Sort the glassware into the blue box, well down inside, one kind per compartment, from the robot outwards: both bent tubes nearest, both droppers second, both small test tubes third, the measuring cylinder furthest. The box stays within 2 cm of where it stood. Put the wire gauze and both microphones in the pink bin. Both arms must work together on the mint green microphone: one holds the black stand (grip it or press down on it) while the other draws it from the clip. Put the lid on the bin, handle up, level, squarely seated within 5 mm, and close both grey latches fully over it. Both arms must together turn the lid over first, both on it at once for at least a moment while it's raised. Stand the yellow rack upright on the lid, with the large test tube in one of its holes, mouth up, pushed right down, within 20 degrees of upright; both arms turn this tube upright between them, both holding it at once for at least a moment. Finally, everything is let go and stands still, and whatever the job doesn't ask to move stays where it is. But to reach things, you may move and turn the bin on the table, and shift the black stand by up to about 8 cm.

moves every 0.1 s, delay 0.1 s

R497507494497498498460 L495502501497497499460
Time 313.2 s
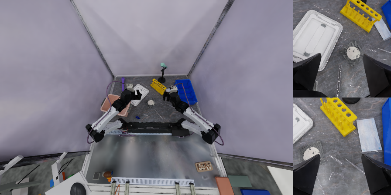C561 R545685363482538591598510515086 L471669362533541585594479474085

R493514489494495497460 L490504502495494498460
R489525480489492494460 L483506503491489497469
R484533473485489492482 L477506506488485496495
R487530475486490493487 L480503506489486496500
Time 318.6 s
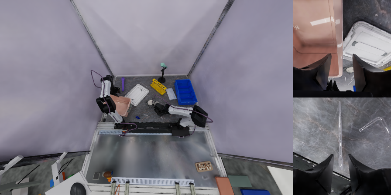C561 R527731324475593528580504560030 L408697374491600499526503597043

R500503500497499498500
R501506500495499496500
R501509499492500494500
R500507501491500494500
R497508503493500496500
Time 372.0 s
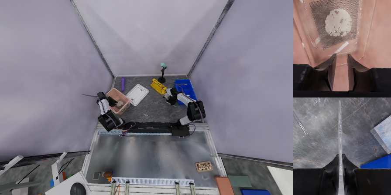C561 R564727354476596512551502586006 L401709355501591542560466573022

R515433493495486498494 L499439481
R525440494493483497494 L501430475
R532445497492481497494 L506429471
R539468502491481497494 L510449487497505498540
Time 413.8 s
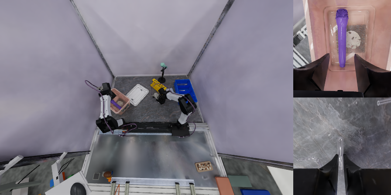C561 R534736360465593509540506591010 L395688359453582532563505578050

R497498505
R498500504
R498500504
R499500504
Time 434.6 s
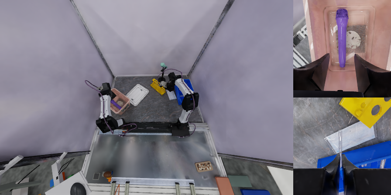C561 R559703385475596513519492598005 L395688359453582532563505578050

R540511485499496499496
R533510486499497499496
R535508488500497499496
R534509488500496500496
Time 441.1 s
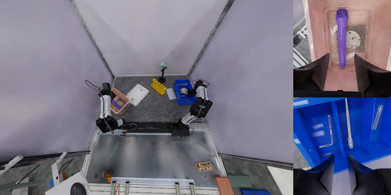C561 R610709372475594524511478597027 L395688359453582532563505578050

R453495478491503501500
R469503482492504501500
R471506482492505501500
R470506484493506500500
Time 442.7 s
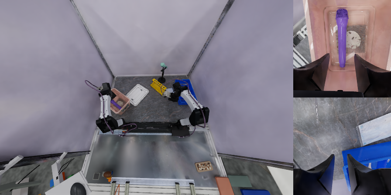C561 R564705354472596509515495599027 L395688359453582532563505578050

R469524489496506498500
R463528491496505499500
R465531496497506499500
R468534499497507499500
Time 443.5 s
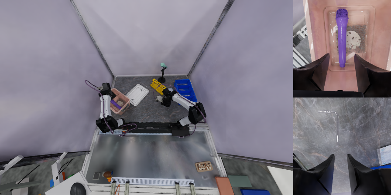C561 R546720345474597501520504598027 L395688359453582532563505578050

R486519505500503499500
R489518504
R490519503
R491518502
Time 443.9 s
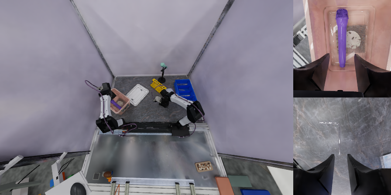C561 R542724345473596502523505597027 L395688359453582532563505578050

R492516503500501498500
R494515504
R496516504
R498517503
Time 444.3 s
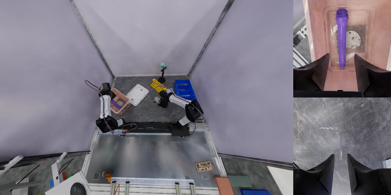C561 R540726345473596501524505597027 L395688359453582532563505578050

R498514503
R498511503
R498508504
R498508504
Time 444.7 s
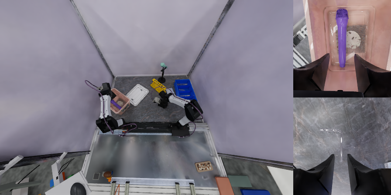C561 R540728345473596501524505597027 L395688359453582532563505578050

R498508503
R499507502
R499503502
hold
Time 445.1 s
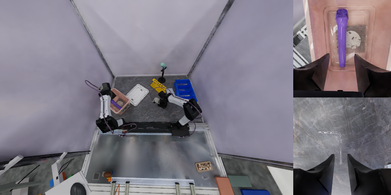C561 R540730345475597501524505597027 L395688359453582532563505578050

hold
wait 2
R499508499
R499516498500498501500
R499521498
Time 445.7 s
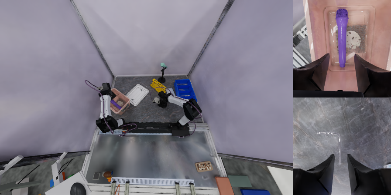C561 R540731346475597502524504597027 L395688359453582532563505578050

R499521499
R497516502
R496513504
R497509503
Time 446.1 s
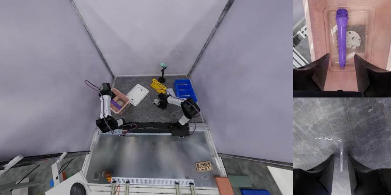C561 R540737345476597501524505597027 L395688359453582532563505578050

R497509502
R497509502501499501472
R497509502501499501472
R497509499500498502482
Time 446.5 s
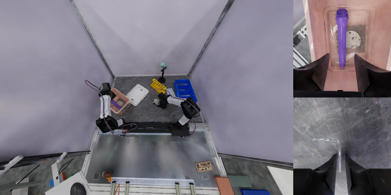C561 R540737346476597503524503597011 L395688359453582532563505578050

R498509495498498501500
R499509495498498501500
R499509495498498501500
R499501495498498501496
R499493495498498501496
R499493495498498501496
R499493495498498501496
R498493497
R498493497
R498493497
R498493497
R498494497
R497494499
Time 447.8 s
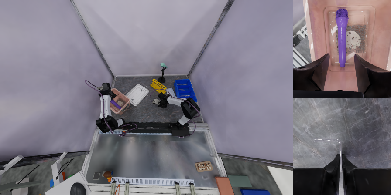C561 R540737345476597502524504597005 L395688359453582532563505578050

R496494502
R495495505502499502496
R496496505
R497498504
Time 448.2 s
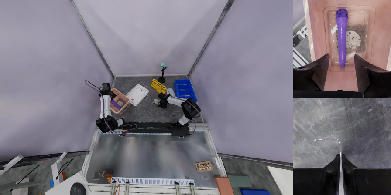C561 R540736345475597501523505597005 L395688359453582532563505578050

R499500502
hold
R500487501
R501474501
R512455505502500500496
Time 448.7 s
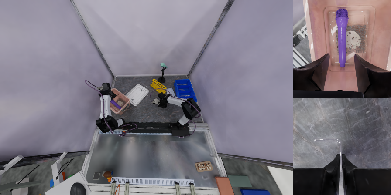C561 R540734345475597502523504597005 L395688359453582532563505578050

R524444506502499500496
R541442507502498498496
R553444508501498496496
R559451507500496495496
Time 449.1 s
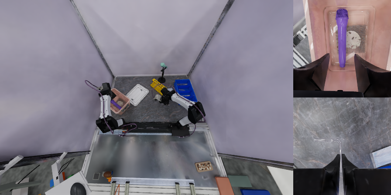C561 R544716351472595509522497597005 L395688359453582532563505578050

R560455506500494495496
R557471506499494496496
R552485505499493496496
R547497505498493497496
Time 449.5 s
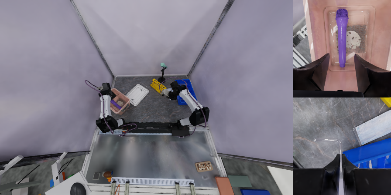C561 R562701356474595514522491597005 L395688359453582532563505578050

R534502504498493498496
R533502509500494499496
R534504512500494499496
R540505515500495500496
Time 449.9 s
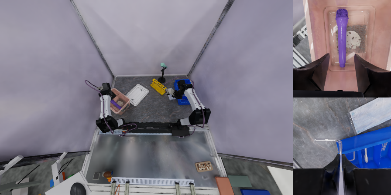C561 R574699358475596515518489598005 L395688359453582532563505578050

R534507513500496500496
R533510513500495500496
R533511514500495500496
R539512517501495501496
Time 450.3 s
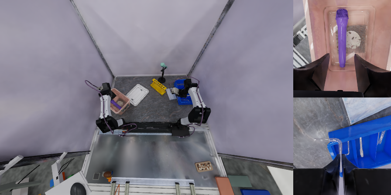C561 R585699362475595517516487598005 L395688359453582532563505578050

R534511515501497501496
R534513516502496500496
R534514518502495500496
R538516521503495501496
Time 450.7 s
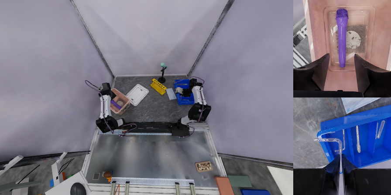C561 R596701365475595518514486598005 L395688359453582532563505578050

R538527520503497501496
R532537517503497501496
R519532513502497501496
R508541507500497501496
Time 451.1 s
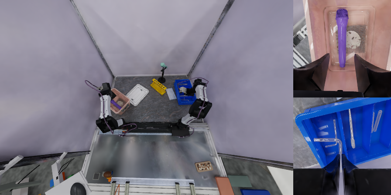C561 R608705371476595521513481597005 L395688359453582532563505578050

R503545501498498502496
R501548498497500502496
R501545499497500502496
R501539499498501502496
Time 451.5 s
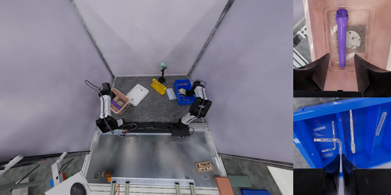C561 R609714372475595521510481598005 L395688359453582532563505578050

R502534499
R501531497498501502496
R501529496497501503496
R500527494497501503496
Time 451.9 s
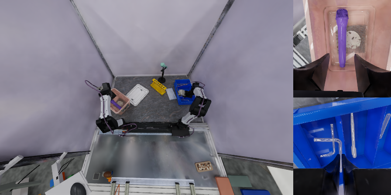C561 R609719373476594523509479597005 L395688359453582532563505578050

R499526494496501503496
R498527493496501503496
R498528492496502503496
R499527491495502503496
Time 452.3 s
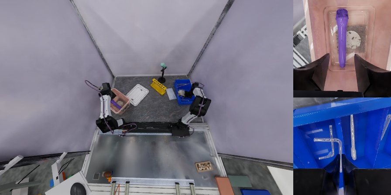C561 R609722374476594523509478597005 L395688359453582532563505578050

R499524491495502503496
R499521492496502503496
R499519491496502503496
R499519490496502503496
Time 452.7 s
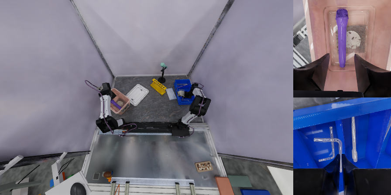C561 R609723374476594523509478597005 L395688359453582532563505578050

R498519489495502503496
R498517491495501503496
R499511495497501502496
R500504498
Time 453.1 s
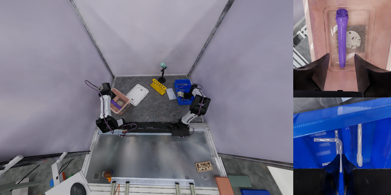C561 R608728372474594520509482598005 L395688359453582532563505578050

hold
hold
hold
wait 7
R500499500500500500514 L510498506503503501528
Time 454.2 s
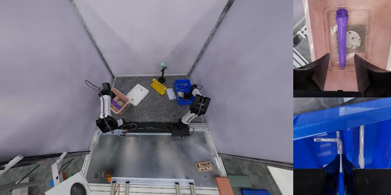C561 R608728372473594520510482598005 L395688359453582532563505578050

R500498500500500500507 L520497512506506501528
R500489500500500500506 L531494519510509501520
R500480500 L538492524513511502500
R501473501 L536491523514509502500
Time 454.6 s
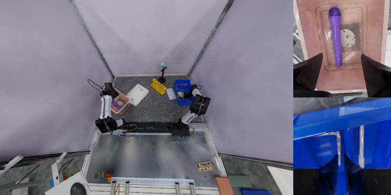C561 R608728372473594519510483598012 L402687362456581539569502573078

R501459503 L535491524515508502500
R501450505502501500500 L533491525515508502500
R499445504 L534491526516508502500
R498459500 L524492520513505501500
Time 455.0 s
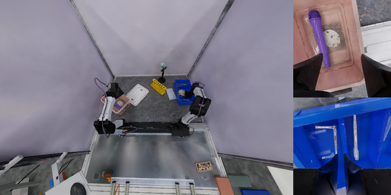C561 R609718373474594521510481598012 L414685369461575553578495563078

R489470508500503506534 L525490521514505501500
R480479516501505511534 L528489523515506501500
R475480527503507514525 L534488525516508501500
R470486536504507516500 L540487527517510501500
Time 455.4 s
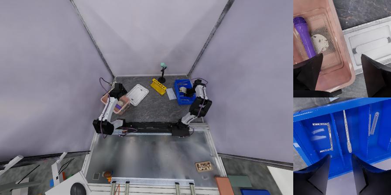C561 R607708376471592525514478597045 L424683374466569564583490555078

R467495539503508518500 L538486529518510501500
R467499540503509518500 L537487529518509501500
R467498543505509518500 L538488530517510501500
R468495548508510518500 L539488531517510502500
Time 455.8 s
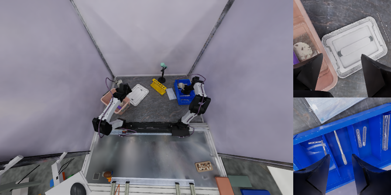C561 R598707384460587529525480595046 L437680380474559577589483542078

R470493550509510517500 L539488531517511502500
R470492552510510518500 L540488530517511502500
R469492554510510518500 L541486530517512502500
R469491554510509517500 L541485530517511502500
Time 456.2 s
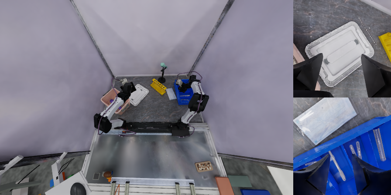C561 R589708394450578537537481591046 L449678387484548586594480529078

R469490555510509517500 L542485529518512502500
R468489556511509518500 L542485528518512502500
R469489555511509518500 L542485527518512502500
R469489556512509518500 L544483527518513502500
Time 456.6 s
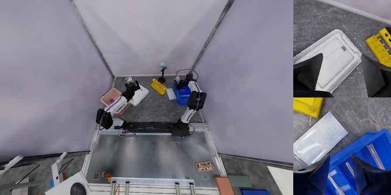C561 R581708405443568546549483586046 L461676394493536593597479515078

R469490556512509518500 L546482527519514501500
R469491555512509517500 L546481526519515501500
R469495553511509518500 L548478526519516500500
R469500552511510518500 L550475525520516500500
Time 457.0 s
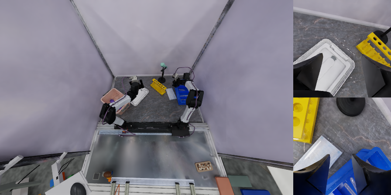C561 R572708418439556556559486579046 L472676402502524597598481502078

R471504549511509518500 L551471524520517499500
R471509547511510518500 L553465525522517499500
R472512546510510518500 L553460525523517498500
R473512545511510517500 L552459524523517498500
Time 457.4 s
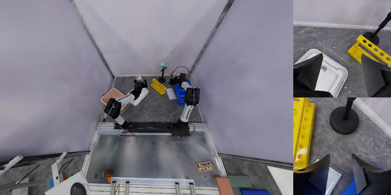C561 R564711429436542565568491573046 L484677408514514598598484488078

R475510544511510515500 L553461523522517498500
R478507542511510514500 L553462522522518499500
R481505540511511513500 L552463520522518499500
R485502538511510511500 L552465519522518499500
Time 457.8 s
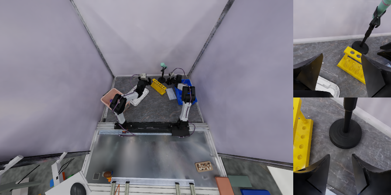C561 R556718438435530570574500568046 L497673416527501596595487473078

R487498537511509508500 L553466517521518499500
R489493536512508506500 L552467515521518499500
R492489533512506504500 L550468513520517500500
R494489528511505502500 L546470510519516500500
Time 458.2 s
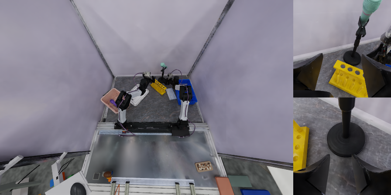C561 R552724444437524574577505563046 L510670423540488591591492459078

R496491523509504501500 L541471508518514500500
R497491520508504500500 L531475502514512499500
R497490517508504500500 L527477501512510499500
R498490516508503499500 L523478501510508499500
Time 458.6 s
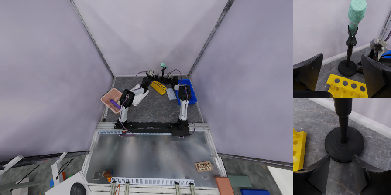C561 R551725447438521576578506562046 L519668427549479585587498450078

R498490515507503499500 L522477503510507499500
R498491514507503499500 L520481502508506499500
R498491514507503499500 L519484500507506500500
R498492512506502499500 L516487498506505500500
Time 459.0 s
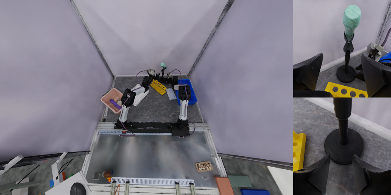C561 R550724448438520576578504562046 L522665430551475582585500447078

R499494508504502499500 L515488499505505500500
R501496505503501500500 L515489500504504500500
R502497502 L516489502504504500500
L514491500503504501500
